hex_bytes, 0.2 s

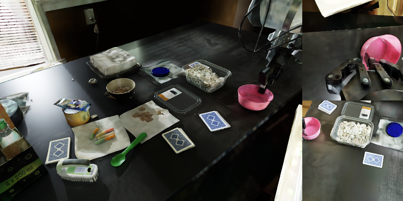R 406 451 646, -19 97 -14, -80 -24 -55, 16. Camera 490, -3 60 80, 100 5 0

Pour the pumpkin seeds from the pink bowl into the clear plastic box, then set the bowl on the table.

80380B7EE7FF8057F0728
